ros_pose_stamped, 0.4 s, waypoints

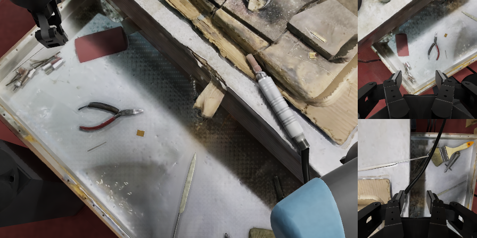R 420 -237 362, 0 -1 -100, -100 3 0, 37. L 321 226 350, -1 1 -100, -58 -81 -1, 56. Camera 246 -93 950, 14 12 -98, 67 -74 0
right_pose: {position: {x: 0.4202, y: -0.2371, z: 0.3616}, orientation: {x: 0.697, y: -0.717, z: 0.002, w: 0.002}}
right_gripper: {position: 0.0372}
left_pose: {position: {x: 0.3205, y: 0.2262, z: 0.3505}, orientation: {x: -0.952, y: 0.307, z: 0.005, w: 0.006}}
left_gripper: {position: 0.0563}

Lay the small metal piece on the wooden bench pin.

right_pose: {position: {x: 0.4203, y: -0.2371, z: 0.3615}, orientation: {x: 0.697, y: -0.717, z: 0.001, w: 0.003}}
right_gripper: {position: 0.0373}
left_pose: {position: {x: 0.2997, y: 0.1512, z: 0.2608}, orientation: {x: -0.996, y: 0.085, z: 0.002, w: 0.002}}
left_gripper: {position: 0.0314}
